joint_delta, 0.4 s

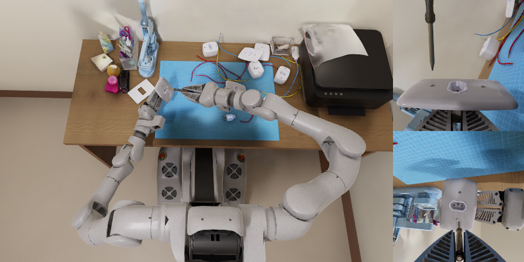R joints -16 -57 -84 -118 -116 22 -6, 549 94 195, 39 79 -48, -92 38 -11, 11. L joints 97 44 20 -96 25 -8 19, 611 214 97, 95 -31 -1, -16 -45 -88, 12. Camera -15 55 1252, 34 -1 -94, 1 -100 2

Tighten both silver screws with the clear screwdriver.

R504526490520500495508489 L500500500500500500500488
